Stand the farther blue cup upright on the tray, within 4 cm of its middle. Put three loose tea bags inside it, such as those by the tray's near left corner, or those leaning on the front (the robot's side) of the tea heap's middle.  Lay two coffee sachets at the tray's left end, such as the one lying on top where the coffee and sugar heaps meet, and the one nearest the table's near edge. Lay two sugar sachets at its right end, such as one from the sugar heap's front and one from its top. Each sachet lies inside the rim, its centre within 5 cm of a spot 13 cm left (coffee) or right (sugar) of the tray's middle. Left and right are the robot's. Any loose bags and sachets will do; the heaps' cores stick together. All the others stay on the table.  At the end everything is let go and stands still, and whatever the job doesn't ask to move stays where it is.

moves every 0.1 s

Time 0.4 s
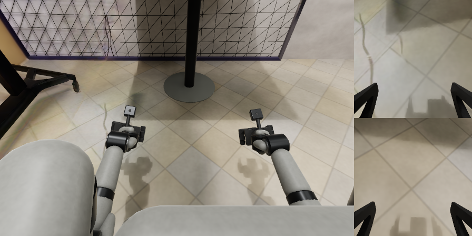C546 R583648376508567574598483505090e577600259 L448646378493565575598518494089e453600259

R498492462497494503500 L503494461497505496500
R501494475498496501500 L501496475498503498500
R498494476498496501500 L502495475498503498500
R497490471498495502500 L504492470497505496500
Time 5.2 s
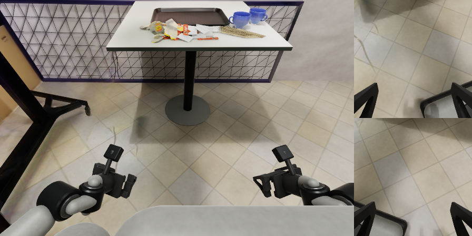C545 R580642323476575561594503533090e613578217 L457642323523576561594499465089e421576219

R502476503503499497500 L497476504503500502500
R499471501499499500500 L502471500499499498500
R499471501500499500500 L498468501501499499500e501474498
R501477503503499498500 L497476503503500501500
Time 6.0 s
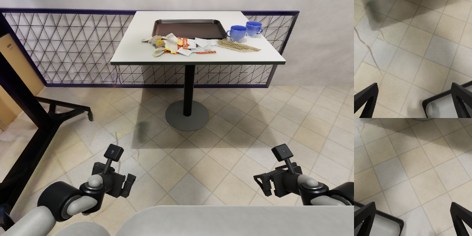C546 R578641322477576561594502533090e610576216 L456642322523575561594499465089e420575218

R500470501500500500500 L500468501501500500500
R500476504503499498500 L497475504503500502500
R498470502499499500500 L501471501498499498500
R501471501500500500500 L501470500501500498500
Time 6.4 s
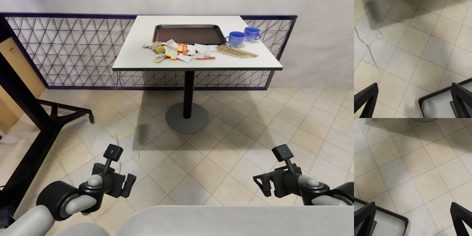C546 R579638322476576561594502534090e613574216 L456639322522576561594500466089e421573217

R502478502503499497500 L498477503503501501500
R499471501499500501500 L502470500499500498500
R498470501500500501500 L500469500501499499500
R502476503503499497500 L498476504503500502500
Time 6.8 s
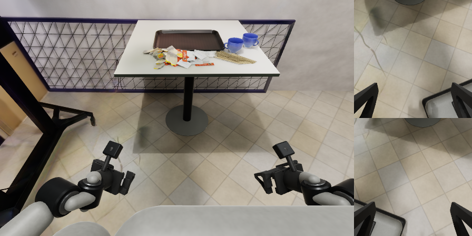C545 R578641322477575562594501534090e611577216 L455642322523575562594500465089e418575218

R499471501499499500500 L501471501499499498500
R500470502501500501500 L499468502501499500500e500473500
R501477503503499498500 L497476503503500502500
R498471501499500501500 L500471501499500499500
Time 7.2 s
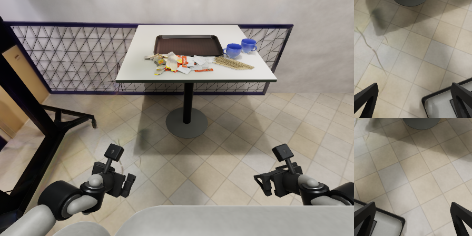C546 R578644325476575562594502534090e611579219 L455644324522576561594500466089e420577221

R499471501500499500500 L499469501501499499500
R502478502503499497500 L499477503
R499471501499500500500 L501470501499500498500
R498470501500500501500 L499469502501499499500e501474498
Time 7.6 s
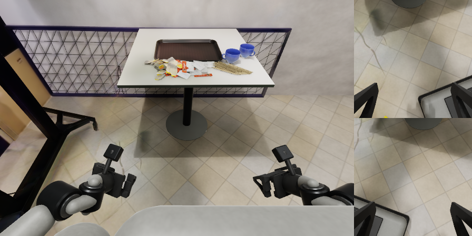C545 R575643321476576561594504533090e608578216 L453643321524576561594498466089e417576218

R502477503503499497500 L498476503503500501500
R499471501499499501500 L502471501498500498500
R499470501500499501500 L499470502500499499500
R501477503503499498500 L498476503503500501500
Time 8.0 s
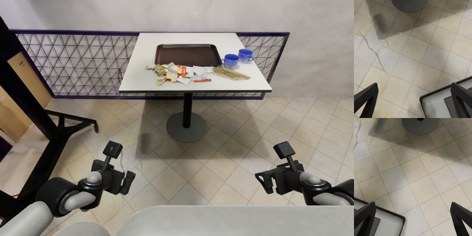C546 R578641323478575562594500533090e610578216 L454642323523575561594499465089e418577219

R497471501499499501500 L500470501499500499500
R499471501500500501500 L499471501501499499500
R501477502503499497500 L499478502503500501500
R499471500499500500500 L501470501499500499500
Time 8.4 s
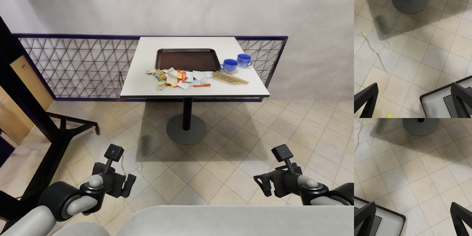C545 R579644322479575562595500532090e609580215 L456645323524575561593500464089e419578220

R499469502500500501500 L499468503501500500500
R502476504503499498500 L498475504503500501500
R499471501499499500500 L501471501499499498500
R500471501500500500500 L499471501500499499500
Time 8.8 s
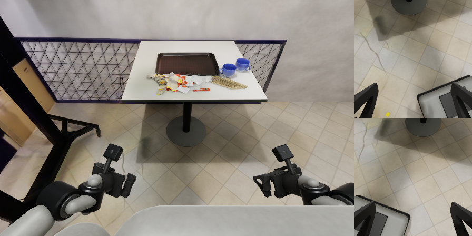C546 R580644322476576561594504533090e613579217 L458644322524576561594498466089e422578219

R501478502503499497500 L498477502503500502500
R499472500499500500500 L500471501499500499500
R499470500501500501500 L500469501501500499500
R503457509500499499500 L498456509500501500500
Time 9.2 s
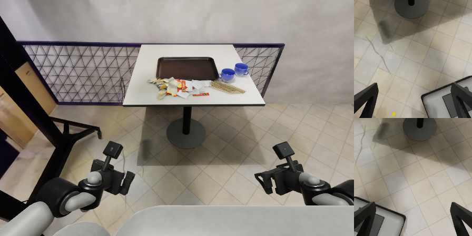C545 R581643320477575562594502533090e614579214 L458643321523576561594500465089e422577217

R498471499500500501500 L502471498500499498500
R501477501503499498500 L498477501503500501500
R500479498 L500481497
R498475498 L500473500
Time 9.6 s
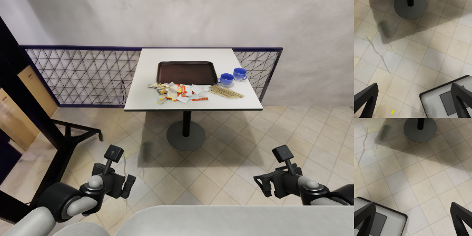C546 R575643322477575563594501533090e607579215 L452644321522576562594501465089e417578217

R500479501 L500477502
R499487502 L500486503
R499495501 L500493502
R499497501 L500495502
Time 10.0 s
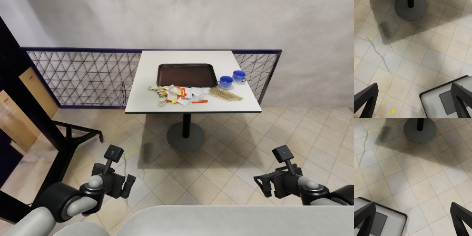C546 R577645320478575563595501533090e607581213 L453646321523576561594501465089e418579217

R498498501 L500496503
R499497502 L500497503
R499498502 L500498502
R500497502 L500497502
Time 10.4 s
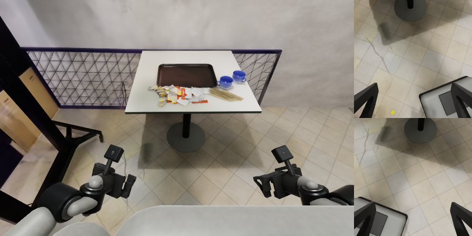C546 R576645320478575563594501533090e607581213 L454646321523575562593500465089e418579217

R500498501 L500497501
L499498501
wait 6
B505500500
B510500500
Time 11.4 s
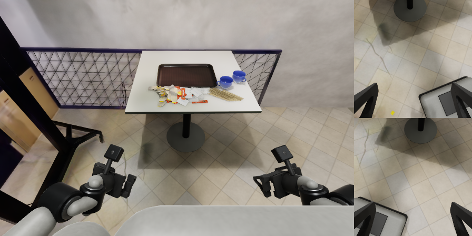C546 R576645320477575563594501533090e607581214 L454645321524575562593500464089e418579217

B515500500
B518500500
B519500500
B519499500
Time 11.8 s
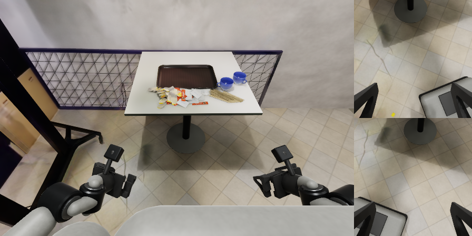C545 R576641323477575562594501534090e608577216 L454641323523575562594500465089e419575218

B520499500
B520499500
B520499500
B520499501
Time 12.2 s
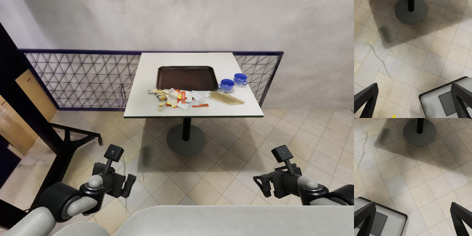C546 R576643321478575563594501533090e607579214 L454643323524575562593500464089e418577218

B519499500
B519499500
B519499500
B519499500
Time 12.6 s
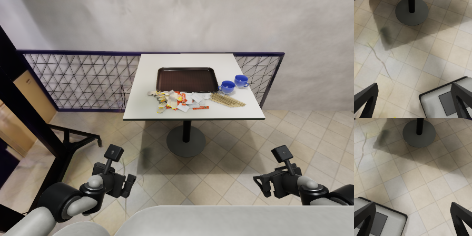C545 R576643322477575563594501533090e607579215 L454643323523575562593500464089e418577219

B519499501
B520499500
B520498500
B520498500
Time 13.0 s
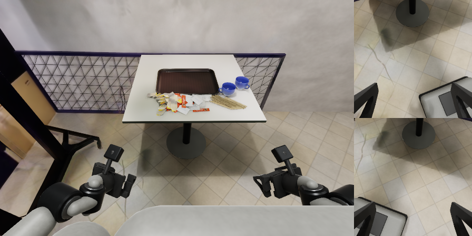C546 R581641323477575563594501533090e612576216 L458641323523575562594500465089e422574219

B520498500
B519499501
B519499500
B519499500
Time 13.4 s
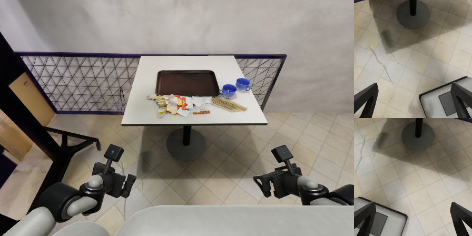C546 R578640322477575563594501534090e609576216 L455640322523575562594500465089e420574218

B519499501
B519499500
B520499500
B520498500
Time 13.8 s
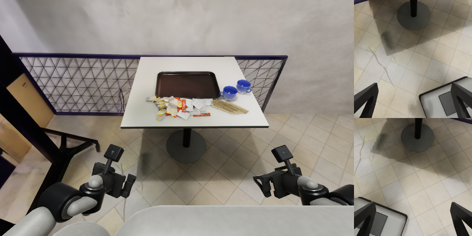C545 R579644323477575563594501534090e610580217 L456644323523575562594500465089e421578219

B520498500
B520498500
B519499500
B519499500
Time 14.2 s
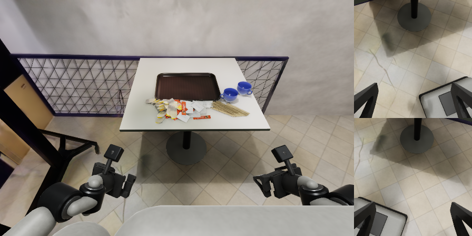C546 R577642328477575562594501534090e609577222 L455642328523575562594500465089e420575223

B519499501
B519499501
B520499500
B520499500
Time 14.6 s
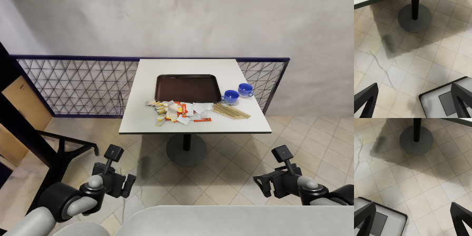C545 R575644320477575562594501534090e607580213 L453644319523575562594500466089e418578214

B520498500
B519498500
B519498500
B519499500
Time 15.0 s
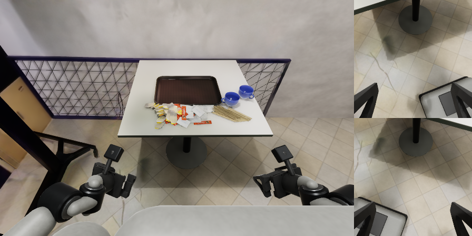C546 R578644324477575563594501534090e610580217 L456645324523575562594500465089e421578219

B519499500
B520499500
B520499501
B520499501
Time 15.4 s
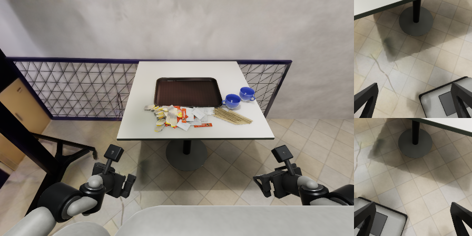C546 R577640323476575562594501535090e610576217 L454640321522575562594500466089e421574216

B519499500
B519499500
B519498500
B519498500
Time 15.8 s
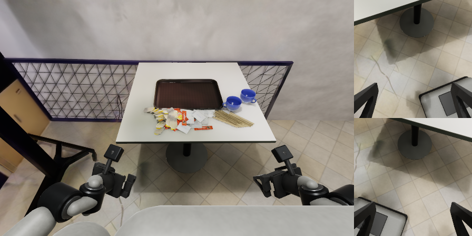C546 R578645319477575563594501534090e610581212 L456646319523575562594500465089e421579214

B520498500
B520499500
B520499500
B520499500
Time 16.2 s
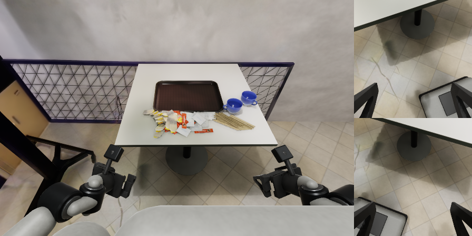C546 R576644321477575563594501534090e607580214 L454645321523575562594500465089e418578217

B519499500
B519499501
B519499501
B519499500
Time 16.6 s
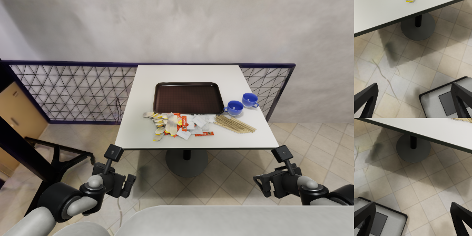C546 R576643320478575563594501533090e606579213 L453643322524575562593500464089e417577217

B520498500
B520498500
B520498500
B519499500
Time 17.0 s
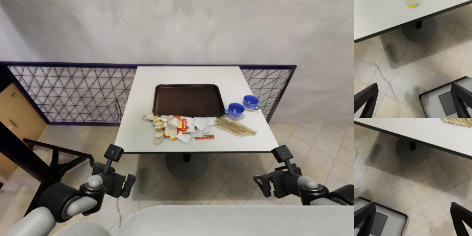C546 R575646323477575563594501534090e607581216 L453646323523575562594500465089e418579218

B519499500
B519499501
B519499500
B520499500
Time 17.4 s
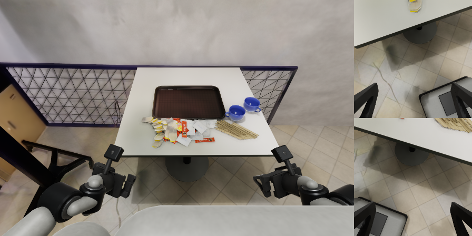C546 R575646323477575562594501534090e607582217 L452646323523575562594500465089e418580218

B520499500
B520499500
B520499500
B519498501
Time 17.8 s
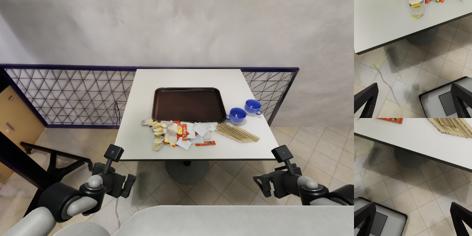C546 R577646320477575563594501534090e608581213 L454646320523575562594500465089e419579216

B519498500
B519498500
B519499500
B519499500
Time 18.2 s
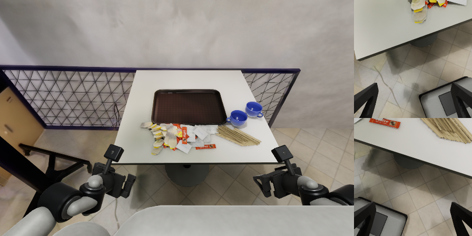C546 R578645322477575562594501535090e610580215 L456645321523575562594500466089e421578216

B519499500
B520499501
B520499501
B520499500
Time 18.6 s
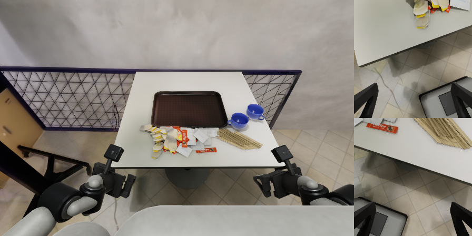C546 R573645324477575563594501534090e605581218 L451645325523575562594500465089e415579220

B520499500
B519498500
B519498500
B519498500
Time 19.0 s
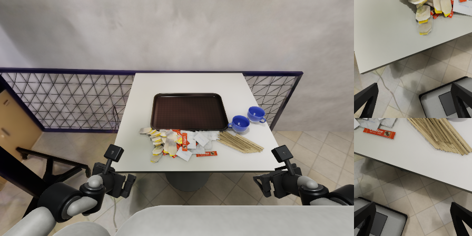C546 R574646324476575562594501535090e606581218 L452646323522575562594500466089e417579218

B519499500
B520499501
B520499501
B520499500
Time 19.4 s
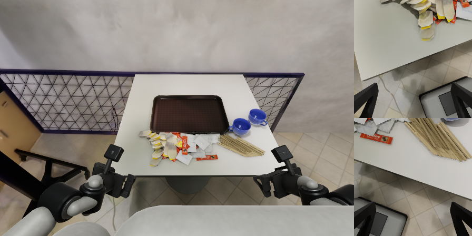C546 R576642323476575562594501535090e609578217 L454642322522575562594500466089e420576217

B520499500
B519499500
B519499500
B519499500
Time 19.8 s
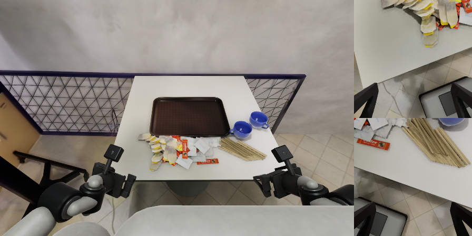C546 R577647325477575563594501534090e608583218 L455647325523575562594500465089e419581220

B519499500
B519498500
B520498500
B520498501
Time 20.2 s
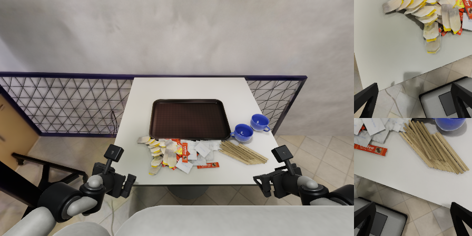C545 R576643321477575563594501534090e607579214 L453643321523575562594500465089e418577216

B520499500
B520499500
B519499501
B519499500
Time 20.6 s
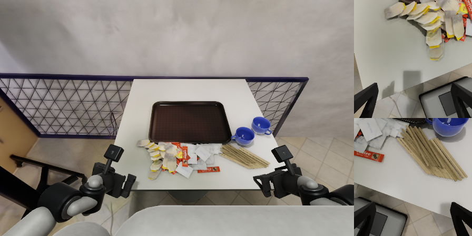C545 R575641321477575563594501534090e606577215 L453641322523575562594500465089e417575217

B519499500
B519499500
B519499500
B520499501
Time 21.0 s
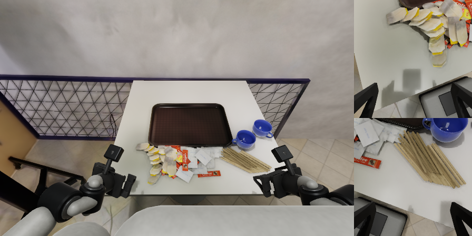C545 R576644324477575562594501534090e608580217 L454644323523575562594500465089e419578218

B520499501
B520498500
B520498500
B519498500
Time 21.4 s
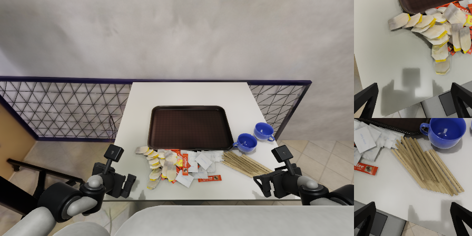C546 R577646321478575563595501533090e608582213 L455646322524575562593500464089e418580218

B519499500
B519499500
B519499500
B519499500
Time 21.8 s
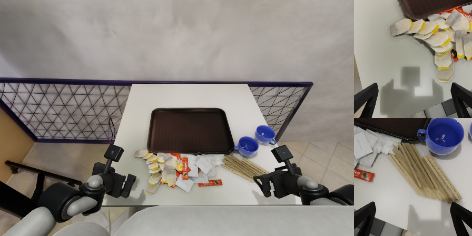C546 R576644320479575563595501531090e605579212 L454644324525575561593500462089e416577220

B520499500
B520499500
B520499500
B520499501
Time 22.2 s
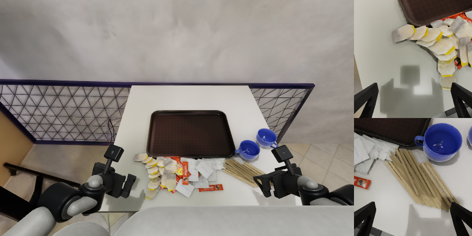C546 R578644321478575563594501533090e608580214 L455644322524575562593500464089e419578218

B519499501
B519498500
B519498500
B519498500
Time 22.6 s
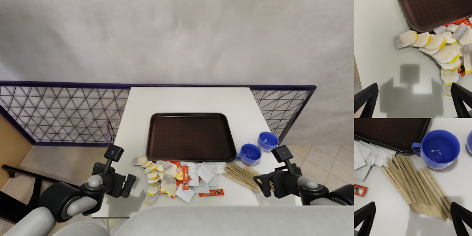C546 R577645323477575562594501534090e609581216 L455646322523575562594500465089e420579217

B519499500
B519499500
B520499500
B520499500
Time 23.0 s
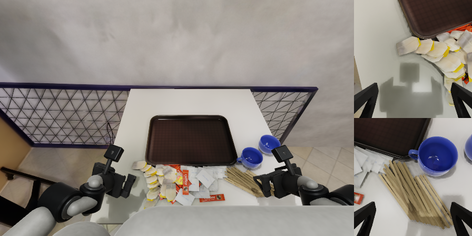C545 R579641320477575562594501534090e612577213 L457641319523575562594500466089e423575214

B520499501
B520499501
B519499500
B519499500
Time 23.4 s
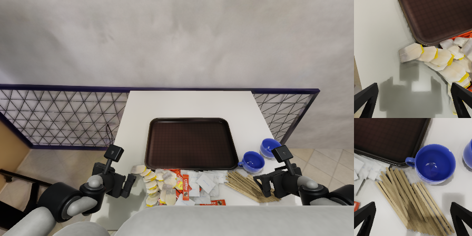C546 R576649320477575563594501534090e608585213 L454649320523575562594500465089e419583216

B519499500
B519498500
B520498500
B515499500
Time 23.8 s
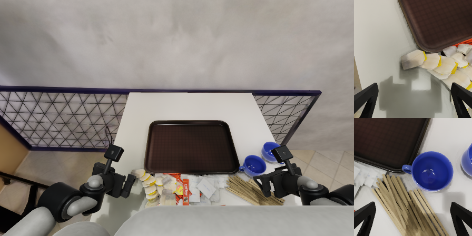C546 R578644322477575563594501534090e609580215 L455644322523575562594500465089e420578218

B510499500
hold
hold
hold
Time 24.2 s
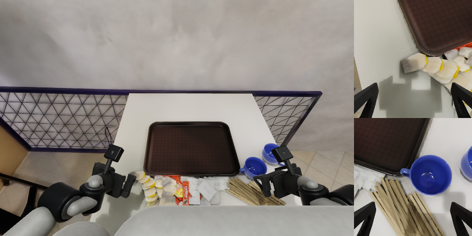C546 R579644326477575563594501534090e610580219 L456645326523575562594500465089e421578222

hold
R502499502499498499500 L504500500499502501500
R505499504499495498500 L508501500498505502500
R510500508497490495500 L517502500495510503500
R516500512496487493500 L523503500493515505500
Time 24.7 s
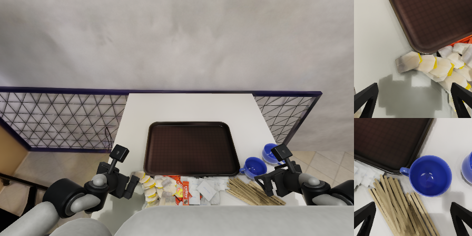C546 R580645327474577558591499542090e613578222 L461646325527578556590500457089e418576228

R518499515496486492460e513489522 L527502502492517506500
R518499515496485492460e511490521 L527502503492518507500
R518499515496485493460 L525500505493518508500
R517501513495485493477 L519497511495518509500
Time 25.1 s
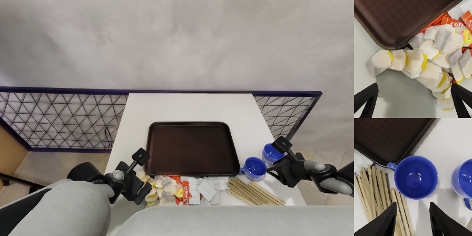C546 R586645332471582550581494558039e617574230 L471651321531587538578499438089e412569245

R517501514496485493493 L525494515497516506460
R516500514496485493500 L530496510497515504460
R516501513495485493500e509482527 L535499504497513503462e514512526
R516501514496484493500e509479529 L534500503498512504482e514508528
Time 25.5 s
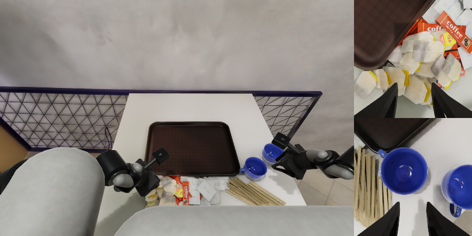C546 R593647337469588536565492576032e623564243 L484652322531592524561500421039e418577255

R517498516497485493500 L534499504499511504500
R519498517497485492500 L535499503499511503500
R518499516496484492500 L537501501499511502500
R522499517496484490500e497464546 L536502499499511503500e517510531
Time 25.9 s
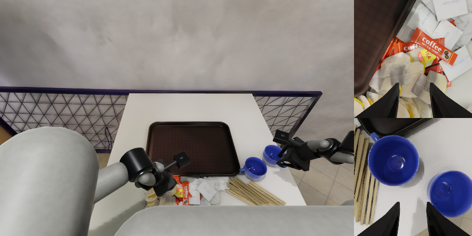C546 R600647344470592526547490588032e625548261 L498655321530594516548500412037e425581264

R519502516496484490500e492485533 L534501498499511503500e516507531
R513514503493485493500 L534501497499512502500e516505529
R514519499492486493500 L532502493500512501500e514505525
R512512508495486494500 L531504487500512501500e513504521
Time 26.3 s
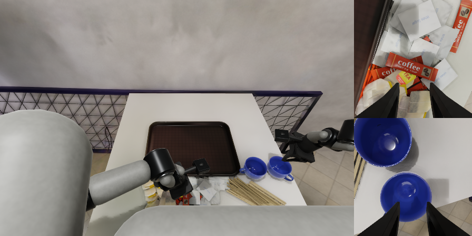C546 R606650347475596514528493596032e621544272 L511656316530595509533499406037e431582273

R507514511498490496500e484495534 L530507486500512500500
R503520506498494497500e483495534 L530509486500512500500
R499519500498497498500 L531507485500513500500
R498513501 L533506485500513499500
